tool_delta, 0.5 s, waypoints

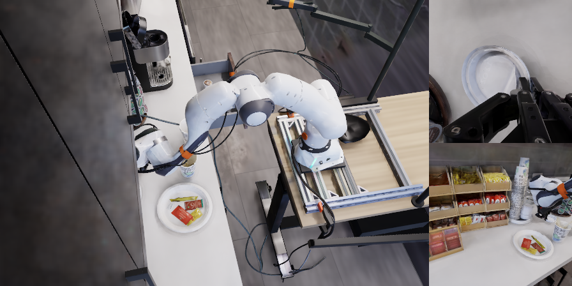R -303 1445 884, -2 88 47, 1 47 -88, 9. Camera 1484, 0 83 56, 100 0 0

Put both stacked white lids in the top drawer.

R506488473499501499501
